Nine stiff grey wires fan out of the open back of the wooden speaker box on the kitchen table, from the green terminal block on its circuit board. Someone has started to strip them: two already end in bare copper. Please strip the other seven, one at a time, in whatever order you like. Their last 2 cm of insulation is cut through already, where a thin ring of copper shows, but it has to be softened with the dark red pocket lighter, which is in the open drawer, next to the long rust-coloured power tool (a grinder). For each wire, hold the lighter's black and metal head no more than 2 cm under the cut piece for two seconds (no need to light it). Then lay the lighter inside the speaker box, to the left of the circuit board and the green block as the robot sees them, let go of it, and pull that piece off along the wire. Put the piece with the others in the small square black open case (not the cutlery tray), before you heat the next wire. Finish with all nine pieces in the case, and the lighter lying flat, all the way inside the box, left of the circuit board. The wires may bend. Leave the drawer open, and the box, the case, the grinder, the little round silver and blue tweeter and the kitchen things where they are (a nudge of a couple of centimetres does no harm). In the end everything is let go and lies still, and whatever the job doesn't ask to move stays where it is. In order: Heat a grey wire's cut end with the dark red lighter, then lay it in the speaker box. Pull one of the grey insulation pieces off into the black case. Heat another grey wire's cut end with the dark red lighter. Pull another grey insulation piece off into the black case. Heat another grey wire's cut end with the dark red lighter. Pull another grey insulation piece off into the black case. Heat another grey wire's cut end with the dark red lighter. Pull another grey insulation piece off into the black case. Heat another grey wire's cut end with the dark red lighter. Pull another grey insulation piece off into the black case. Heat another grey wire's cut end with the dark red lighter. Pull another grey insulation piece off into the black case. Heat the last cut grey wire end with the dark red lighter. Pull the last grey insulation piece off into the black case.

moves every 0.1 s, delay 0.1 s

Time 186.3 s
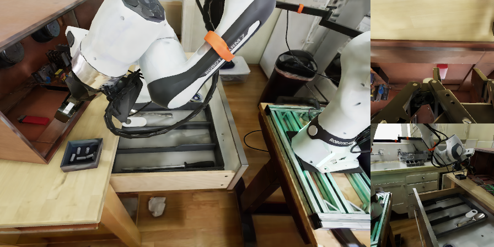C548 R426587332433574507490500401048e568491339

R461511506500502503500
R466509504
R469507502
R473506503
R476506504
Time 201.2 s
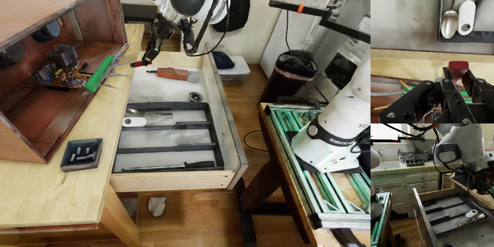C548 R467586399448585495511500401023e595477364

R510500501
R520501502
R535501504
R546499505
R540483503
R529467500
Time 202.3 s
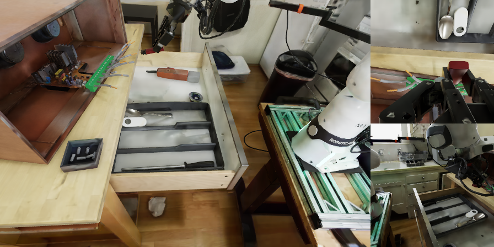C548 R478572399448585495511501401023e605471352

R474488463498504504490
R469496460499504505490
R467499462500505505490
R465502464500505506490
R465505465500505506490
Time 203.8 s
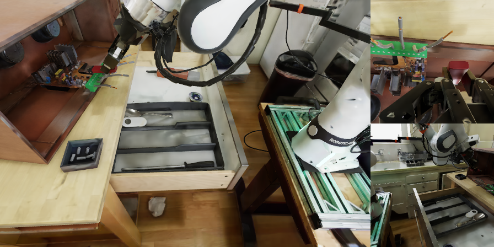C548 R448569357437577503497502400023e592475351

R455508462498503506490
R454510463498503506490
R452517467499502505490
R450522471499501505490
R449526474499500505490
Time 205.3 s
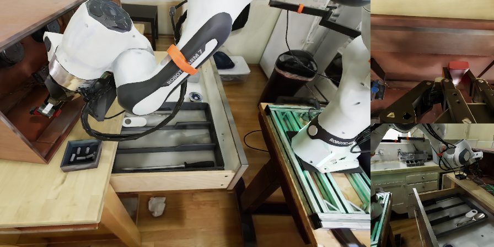C548 R410592337432573508492502400023e557503341

R475512497
R479512497
R481513497
R483513496
R486511496
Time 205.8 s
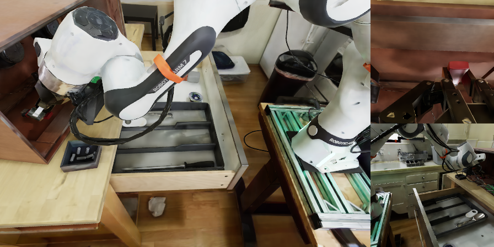C548 R403595337431572508491502400023e553510342

R488512496
R490513496
R490514496
R491513496
R492511496
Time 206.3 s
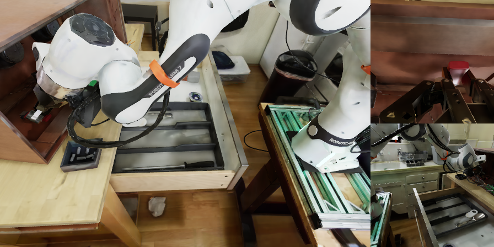C548 R401597337431572508491502400023e551513342

R493508496
R494506496
R495505496
R495505497
R497504498
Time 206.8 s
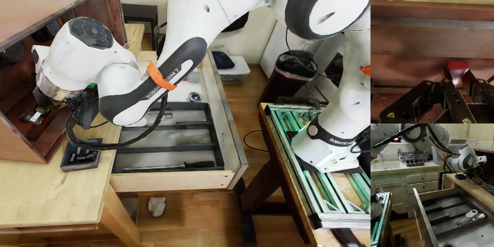C548 R400599337431572507492501400023e550515342

R498503499
hold
R500499499500500500523
R501499499500500500523
R501499500500500500523
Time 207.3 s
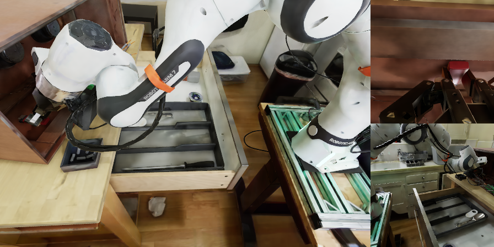C548 R399600336431572506492500400026e550517343

R501500500500500500516
R501500500500500500507
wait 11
R509494499
R517488499
R533473499
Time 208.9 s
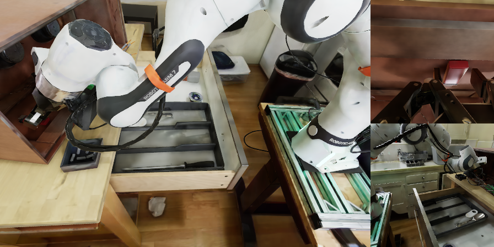C548 R399599336431572505492500400046e550515343

R548459500
R558447505
R564441510
R567440516
R568443520
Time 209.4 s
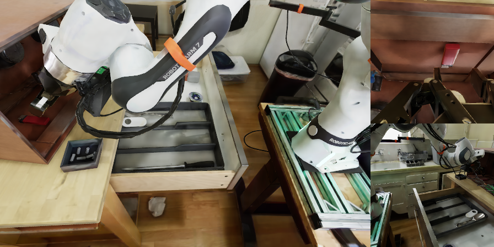C548 R410585337430571505493500400046e560501343

R563456527500500497481
R557468531500498495481
R551478533500497494483
R544488537500497493493
R539494539501496493500
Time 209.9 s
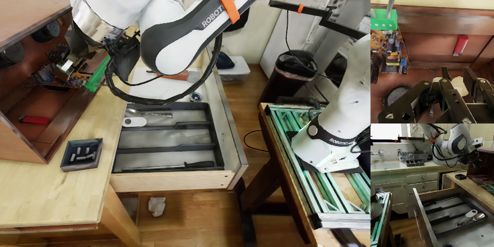C548 R427569347432573504494500400027e576484349

R535498540501496492500
R532501542501496492500
R531501542501495492500
R529501542501495492500
R529500542501495492500
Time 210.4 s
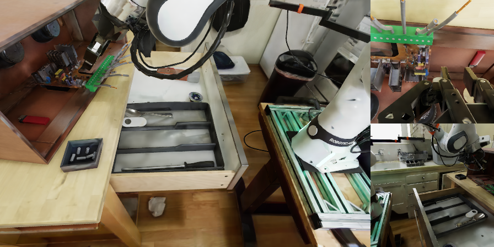C548 R437569364438578501499500400027e584480356

R528500542501495492500
R527499541500495492500
R527499541500495493500
R525498540501496493500
R522497537501496494500
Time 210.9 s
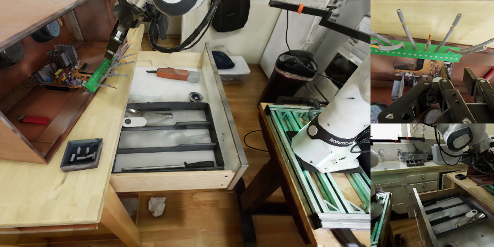C548 R446571380445583497505500400027e589479361

R517496529500497495500
R514495523500497495500
R511495519500498496500
R509494516500498496500
R508494515500498497500
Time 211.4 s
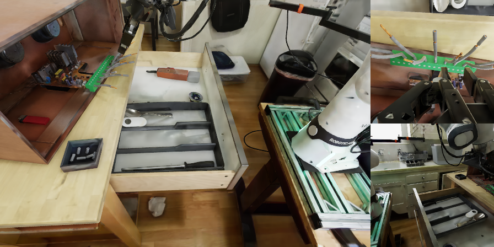C548 R452572391450586496509501400027e591478363

R507494513
R506494511
R505495510499500498500
R505495510
R505494511499499498500
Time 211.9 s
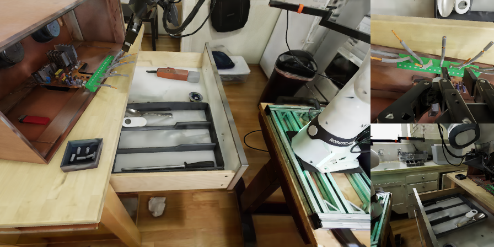C548 R454572394451587496510501401027e591478364

R505494511
R504494509
R502495506
R501495504
R501495503
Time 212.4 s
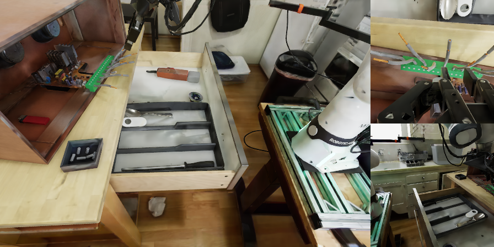C548 R455572397452588495511501401027e592478365

R501495503
R501495503
R501495503
R501496502
R501498500
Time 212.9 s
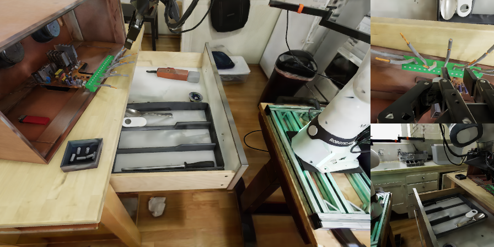C548 R455571397453588495511500401027e592478365

hold
hold
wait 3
R501508500
R502517500501499499500
R502527500501498499500
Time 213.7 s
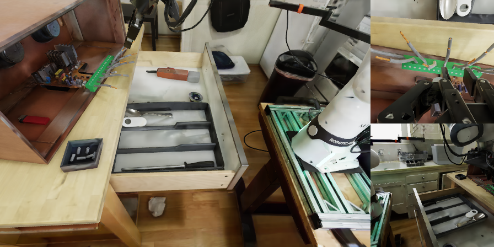C548 R455571397453588494512500401027e592479365

R502536501501497500500
R499537503
R496535504
R495531505
R494527504
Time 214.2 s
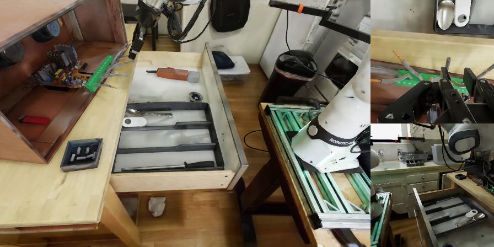C548 R457580396455589492514499401027e590480367

R495524504
R495522504
R495516504
R494512503
R494508503
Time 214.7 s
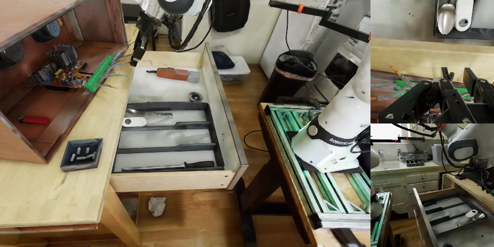C548 R457587397455589492514498401027e588482369

R494507503502500502500
R494506503503499502500
R494506503
R495507502502500501473
R497507501502500500473
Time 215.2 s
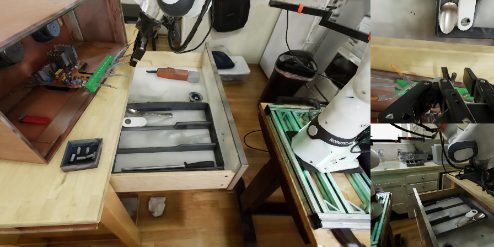C548 R456587397454588492515499401026e588482370

R498504500501500500476
R499501500501500500486
R500499501500500500494
R500499501500500500494
R505498501500500500494
R510498502
R514497503
R519497503
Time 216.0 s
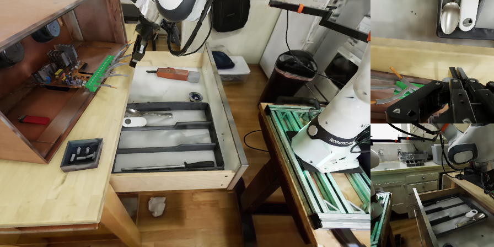C548 R456589397453588493515500401006e587483370

R523495503
R525494502
R531493503
R536492503
R536489494500501499494
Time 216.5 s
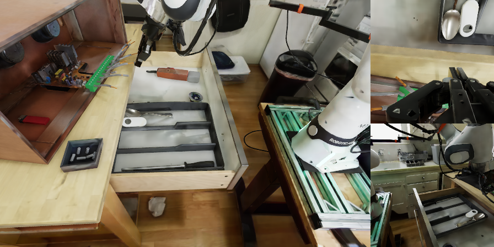C548 R461589399454588493515501401006e590481369

R534486484500500498494
R523483468500500497494
R514481456500499496494
R509481451499499495494
R505483449499500495494
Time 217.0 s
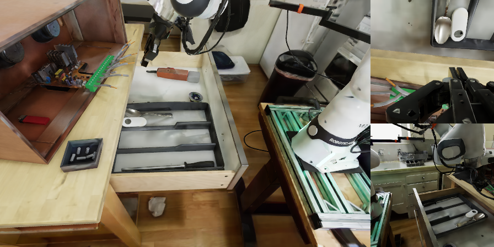C548 R467585392455589494517502401006e595477363

R504485450500500494494
R503487452500501494494
R502490453500501495494
R500491453500501496494
R499493455499501496494
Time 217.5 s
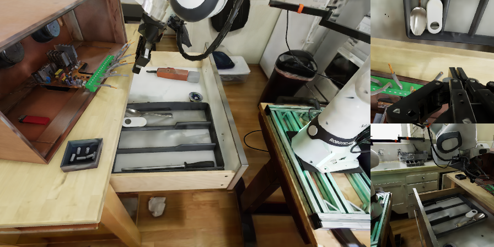C548 R464581373457590493519501402006e595475356

R497496455499501497494
R495497455499501497494
R493498456
R489499456499502499494
R485502456499502500494
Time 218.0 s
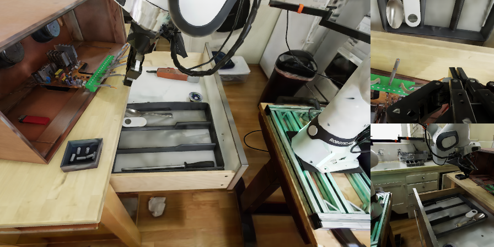C548 R461580356459591493520501402006e594475353

R482504457498502501494
R479506458498502502494
R478508458498502503494
R477508459498502503494
R477508458497502503494
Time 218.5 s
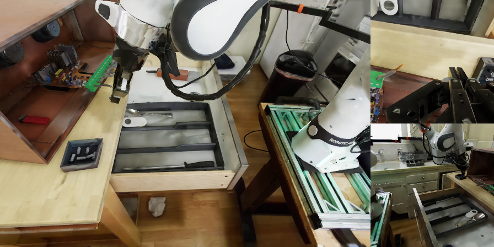C548 R456582339457590493520502402006e590477351

R477507458497502503494
R477507459498502502494
R476507459498502502494
R476507460498502502494
R477507464498502502494
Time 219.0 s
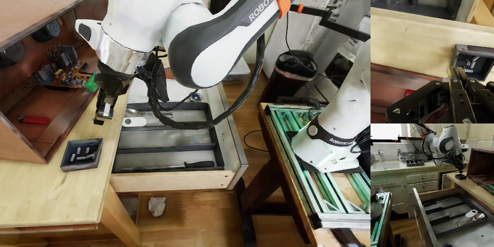C548 R450584322453588492520501402006e583480349

R480506472498502502494
R483508480
R485510486
R487510490
R488509491
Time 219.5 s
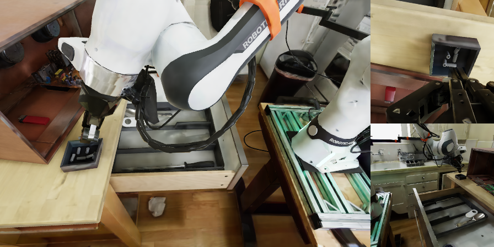C548 R446588311452587491521501402006e577483346

R490508492
R491505494
R492505496
R492505497
R492506497
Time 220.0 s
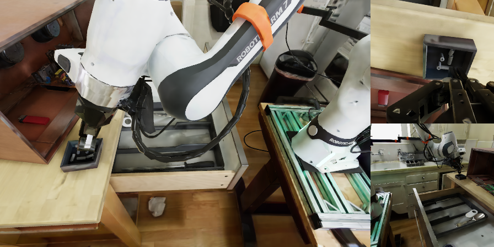C548 R444591308452587490521501402006e574486345

R492506497
R493503498
R494501499
R494499501
R494499501
